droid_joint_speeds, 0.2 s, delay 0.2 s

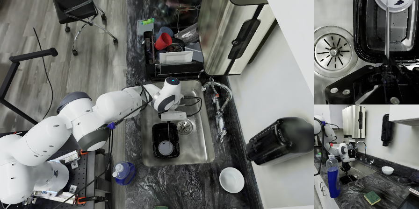R joints 18 57 10 -79 -24 124 -49, 630 259 -65, -6 -24 -97, -100 5 4, 5. Camera 515 -189 1085, 5 45 -89, 99 -12 -1

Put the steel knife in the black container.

[-0.01, 0.02, 0.02, 0.01, -0.04, 0.00, 0.02, 1.00]
